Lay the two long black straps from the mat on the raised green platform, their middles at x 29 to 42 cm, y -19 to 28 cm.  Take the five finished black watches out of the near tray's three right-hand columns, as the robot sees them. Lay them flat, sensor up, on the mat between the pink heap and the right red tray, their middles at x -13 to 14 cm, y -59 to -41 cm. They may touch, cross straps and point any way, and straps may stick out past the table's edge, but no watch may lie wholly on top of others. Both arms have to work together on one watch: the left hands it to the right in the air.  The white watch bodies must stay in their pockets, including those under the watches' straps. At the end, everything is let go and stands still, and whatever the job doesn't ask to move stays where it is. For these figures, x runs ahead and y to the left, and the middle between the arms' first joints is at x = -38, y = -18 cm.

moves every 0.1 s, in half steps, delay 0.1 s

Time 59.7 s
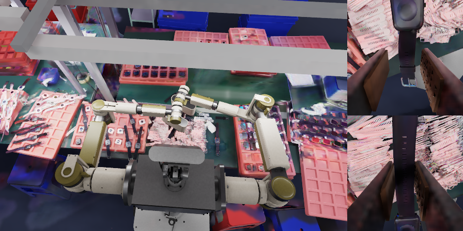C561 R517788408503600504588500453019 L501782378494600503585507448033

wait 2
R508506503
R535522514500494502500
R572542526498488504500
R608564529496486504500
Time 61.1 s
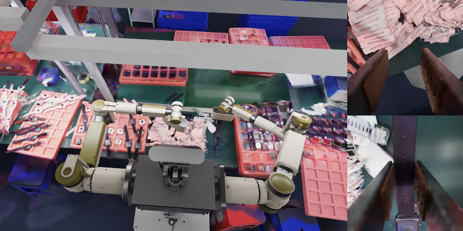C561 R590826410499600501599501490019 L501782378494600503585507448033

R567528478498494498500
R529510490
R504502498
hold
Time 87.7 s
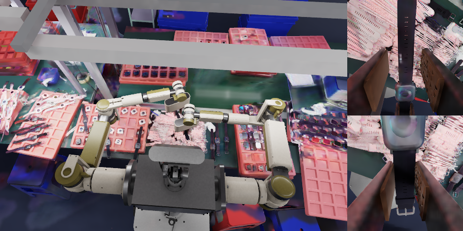C561 R523792380499600501594500534020 L508783408503600501592497539033

R585550513496516504500
R613562509496520504500
R634572502496524504500
R650578489496526502500
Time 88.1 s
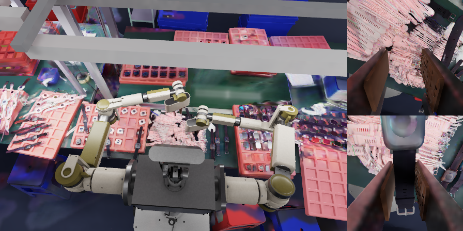C561 R544804382495600499598505520020 L508783408503600501592497539033

R659578472496526500500
R662574458496526498500
R659566448496524496500
R648556439496520494500
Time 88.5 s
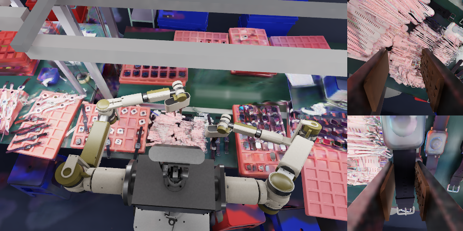C561 R577819374496600498600504502020 L508783408503600501592497539033

R633544440496518494500
R609532443498514494500
R581520453498512494500
R548510471498508496500
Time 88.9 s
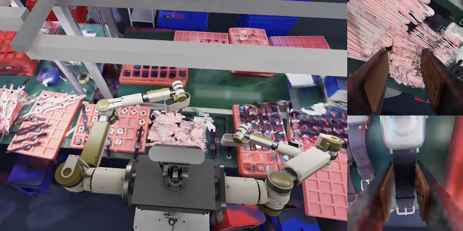C561 R598826364499600496600501492020 L508783408503600501592497539033

R519504489
R504502498
hold
hold
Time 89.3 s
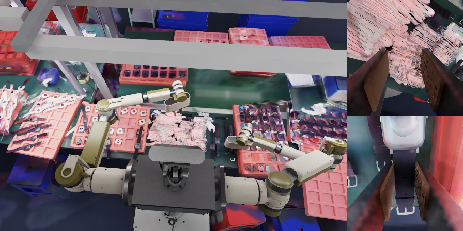C561 R602827361500600496600499490020 L508783408503600501592497539033

hold
L490506503500502500500
L460522506500510500500
L424544507500518502500
L392564503500522502500
L365578492500526500500
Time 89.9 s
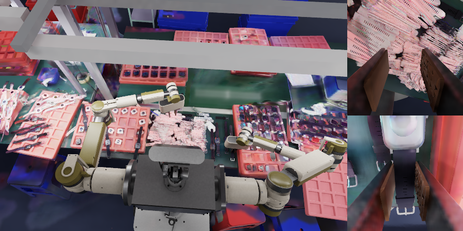C561 R602827361500600496599499490020 L494791408502600501596498527033

L348582479500530502500
L343582462498532502500
L348574447498532502500
L360562441500528502500
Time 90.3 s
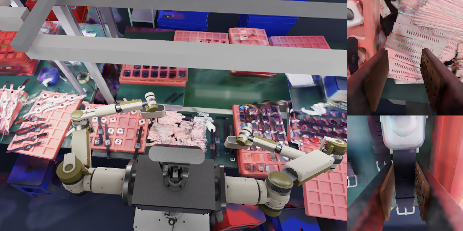C561 R602827361500600496599499490020 L466806402501600500600499505033

L384548439498524502500
L415532449498518502500
L448518469500512502500
L477508487
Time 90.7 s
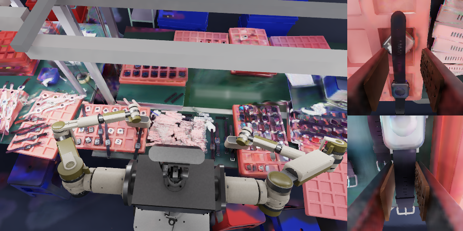C561 R602827361500600496599499490020 L444815391500600500599500488033

L496502496
hold
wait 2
R506508500 L500510498
R508516500 L502518496
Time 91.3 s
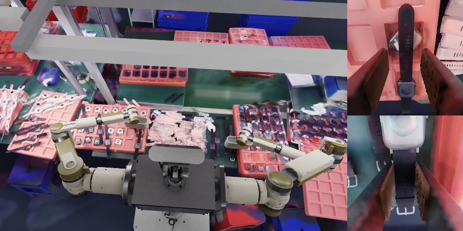C561 R602827361500600496599500490020 L444816390500600500599500487033

R510518497 L502520494
R510518497 L502522494
R510520499 L500522494
R508520500500498500500 L500522494
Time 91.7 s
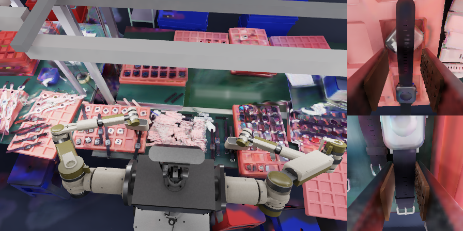C561 R604831361500600496600500490020 L444821389500600500599500487033

R504512498 L500512498
R500512498 L500512500
R500516500 L500516500
R502514500 L500514498
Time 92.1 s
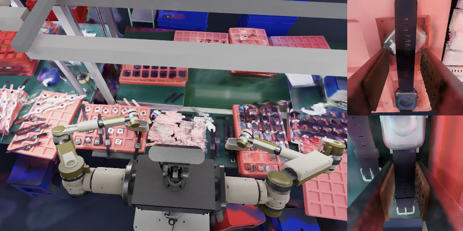C561 R605834361500600496600500490020 L443824389500600500599500487033

R500508498 L500510498
R498506498 L500508500
R500504500500500500514 L500504500500502500495
R500502500500500500508 L500500500500502500495
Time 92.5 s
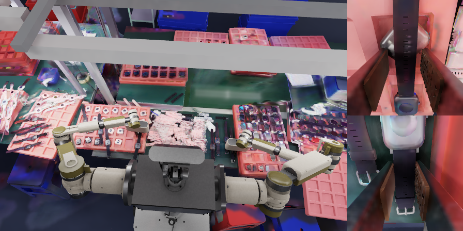C561 R605836361500600496600500491028 L443825389500600500599500487031

L500500500500500500490
L500500500500500500490
L500500500500500500490
L500500500500500500490
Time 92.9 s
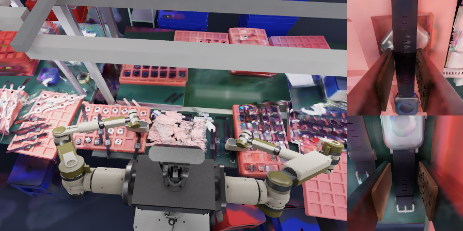C561 R605836361500600496600500490028 L443825389500600500599500487019

L500500500500500500490
L500500500500500500495
L500500500500500500495
R500490500 L500492500500500500495
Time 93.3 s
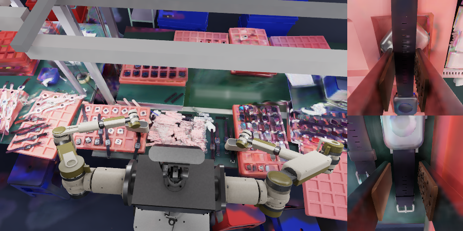C561 R605836361500600496600500491028 L443825389500600500599500487019

R500482500 L500484500500500500505
R496480502 L500482500
R492480502 L500480502
R488484501500500500510 L500480502
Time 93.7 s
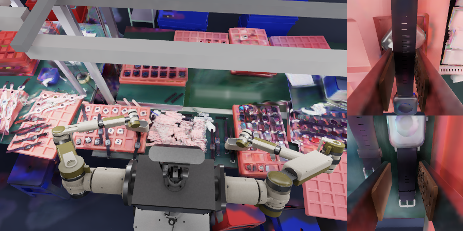C561 R604832361500600496600500491028 L444822389500600500599500486019

R484486501500500500510 L500482500
R490492501 L500490500
R496496500
hold
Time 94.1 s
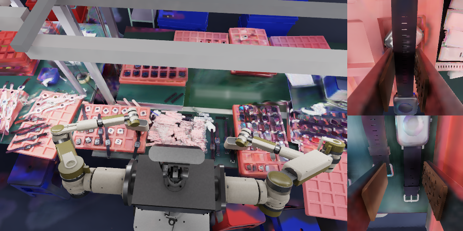C561 R602830361500600496600499491038 L444820389500600500599500486019

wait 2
R488498507502498502500
R457490525502494504500
R415476545500490504500
R376458562502484506500
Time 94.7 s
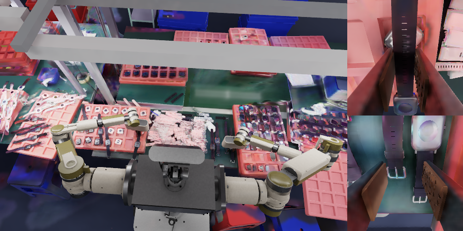C561 R596829364499600496600501494038 L444820389500600500599500486019

R344442568504478508500
R326428563504474506500
R315414552506472504500
R316406533506470502500
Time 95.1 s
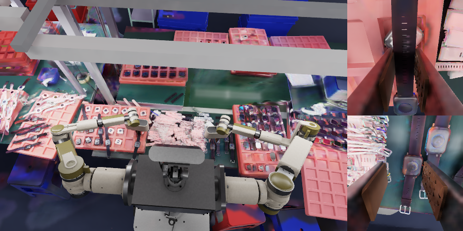C561 R559814379495600498599505512038 L444820389500600500599500486019

R329404515506470500500
R348412499506472496500
R375424488506476496500
R405442484506482496500
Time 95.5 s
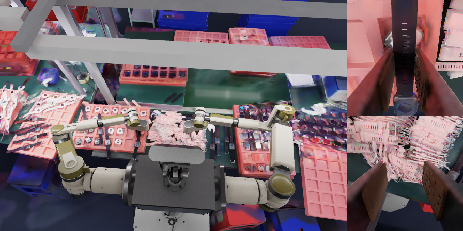C561 R527796379497600501595502532038 L444820389500600500599500486019

R443466488504488498500
R478486495
R498496498
R500500500
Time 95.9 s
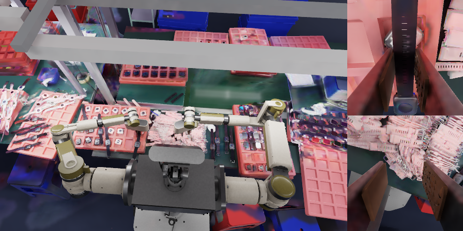C561 R520791378499600503593500536038 L444820389500600500599500486019

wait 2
L508498507500498500500
L534494524500490500500
L567484544500482500500
L602474560500478500500
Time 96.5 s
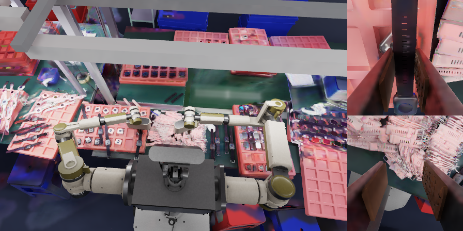C561 R520791378499600503593500536038 L448819393500600499600500493019

L626464564500474500500
L644450559500470502500
L657438544500468502500
L658434528500470500500
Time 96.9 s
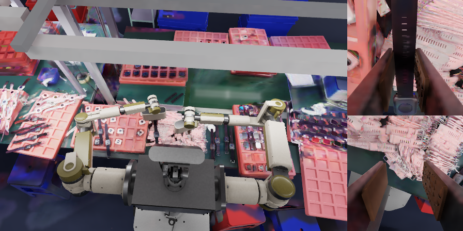C561 R520791378499600503593500536038 L475810405498600499599502515019

L649434513500472500500
L628440500500476502500
L598452492500484502500
L560470492502492500500
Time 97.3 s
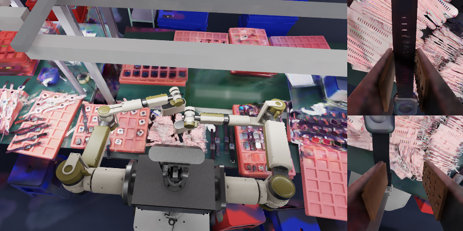C561 R520791378499600503593500536038 L505796407498600498593503536019

L524490497
L504498500
hold
hold
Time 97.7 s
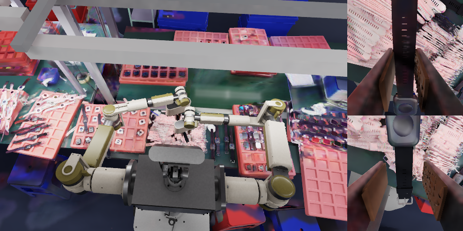C561 R520791378499600503593500536038 L508795407498600499593503537019

hold
L502490498
L502480498
L502474500
L502474500
L500486500
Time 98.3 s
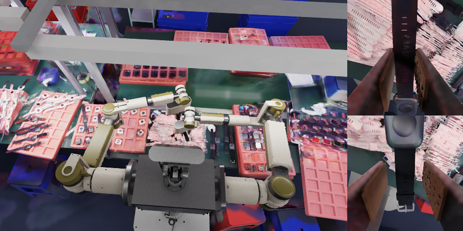C561 R520791378499600503593500536038 L508790407498600499593502537019

hold
hold
hold
R500500500500500500495
R500500500500500500495
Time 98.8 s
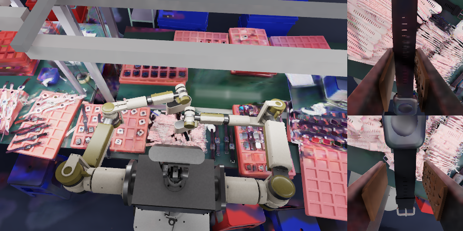C561 R520791378499600503593500536035 L508790407498600499593502537019

R500500500500500500490
R500500500500500500490
R500500500500500500490
R500500500500500500490
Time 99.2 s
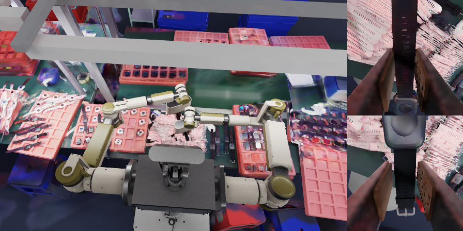C561 R520791378499600503593500536022 L508790407498600499593502537019

R500500500500500500490
R500500500500500500490
R500500500500500500495
R500500500500500500495
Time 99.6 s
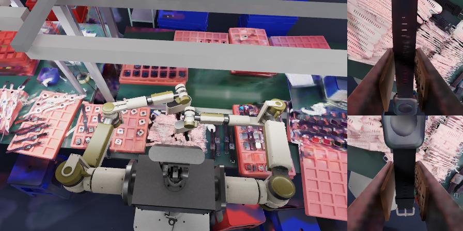C561 R520791378499600503593500536020 L508790407498600499593502537019

R500500500500500500495
R500500500500500500505
hold
hold
L500500500500500500515
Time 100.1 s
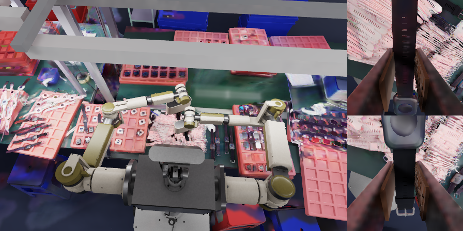C561 R520791378499600503593500536020 L508790407498600499593502537019

L500500500500500500515
L500500500500500500506
hold
hold
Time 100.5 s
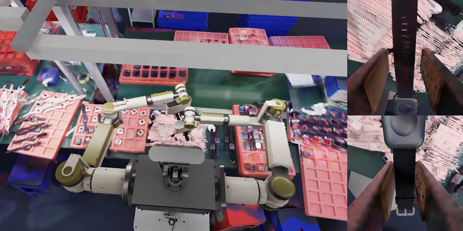C561 R520791378499600503593500536020 L508790407498600499593502537033

hold
L500488500500500500526
L500478500500500500526
L500474502500498500507
L500472502
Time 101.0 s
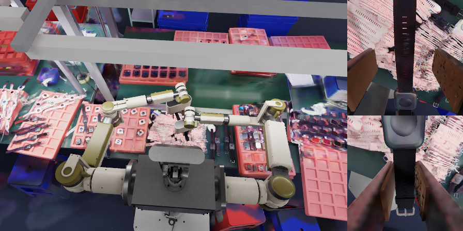C561 R520791378499600503593500536020 L508786406498600499593502538059

L500484502
L500496502
hold
hold
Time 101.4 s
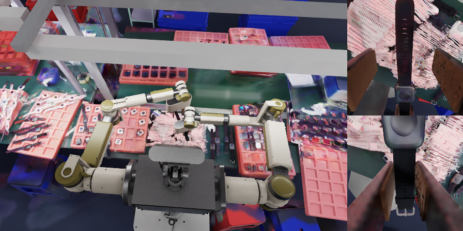C561 R520791378499600503593500536020 L508784407498600499592502538059

R510506501500502500500
R536524506498510502500
R573548512498518504500
R607568507498524504500
R632584496496528502500
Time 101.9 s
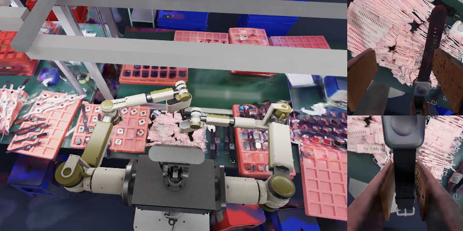C561 R534800379496600503597503526020 L508784407498600499592502538059

R653592482496530500500
R660588466496530498500
R663582448496530496500
R653570440496528496500
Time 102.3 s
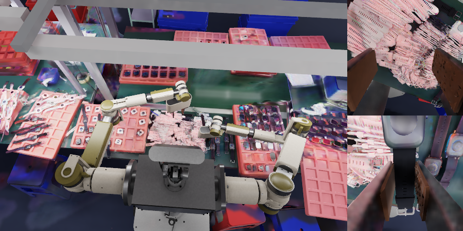C561 R566818373497600501600503504020 L508784407498600499592502538059

R632556438498522494500
R599538448498516494500
R562522466498510496500
R525508486
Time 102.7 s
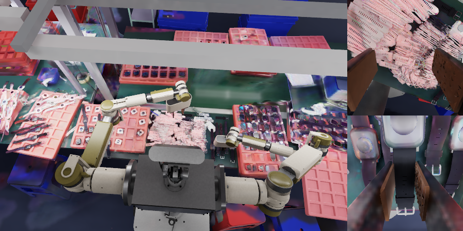C561 R588827363501600500600499492020 L508784407498600499592502538059

R506502496
hold
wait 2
R500506496
R499514490
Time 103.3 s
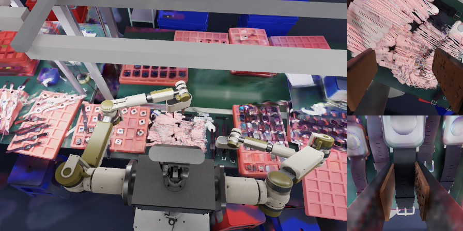C561 R588827362501600500600499492020 L508784407498600499592502538059

R497518486
R497518484
R499520488
R499522490
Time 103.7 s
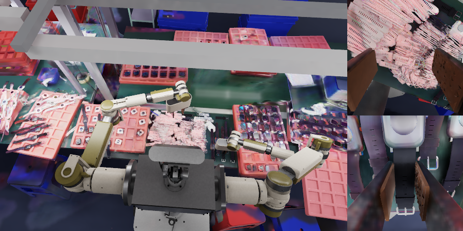C561 R588831360501600500600499492020 L508784407498600499592502538059

R500520494
R500522496
R500514498
R500508498
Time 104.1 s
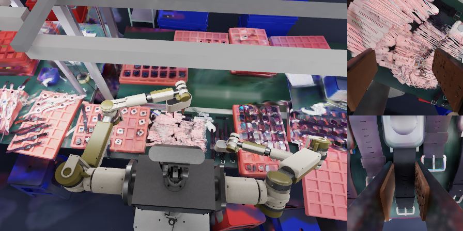C561 R588835359501600500600499491020 L508784407498600499592502538059

R500506500
R500504500500500500514
R500500500500500500508
hold
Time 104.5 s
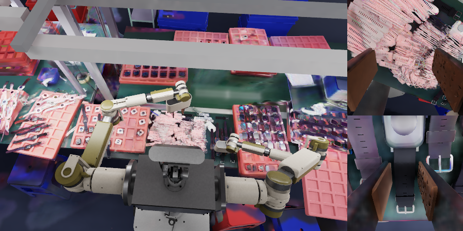C561 R588836359501600500600499491029 L508784407498600499592502538059

hold
hold
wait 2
R500492500
R500482500
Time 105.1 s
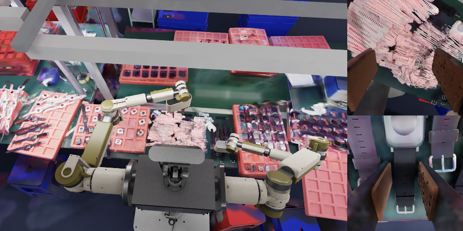C561 R587835359501600500600499491028 L508784407498600499592502538059

R500476502
R502476502
R500478506
R501480512
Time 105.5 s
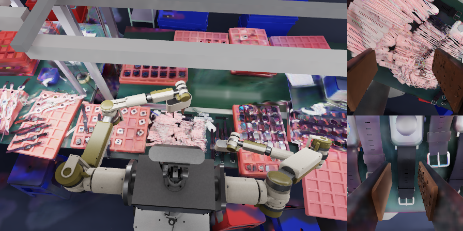C561 R587831359500600500600499492028 L508784407498600499592502538059

R501480516500500500540
R501480516500500500540
R501488510500500500535
R500496504500500500516
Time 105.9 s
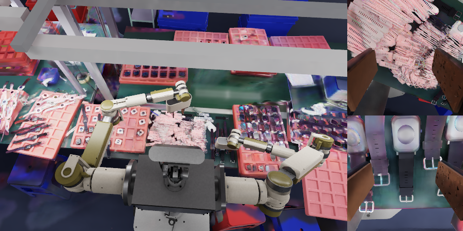C561 R587827362500600500600500491079 L508784407498600499592502538059

R500500500500500500505
hold
hold
R503492516
R509466556502500498500
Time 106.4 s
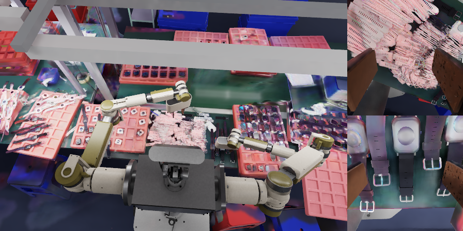C561 R588827362500600499600500491084 L508784407498600499592502538059

R518428601506500496500
R518390633508500496500
R513358645508500498500
R502338636508498502500
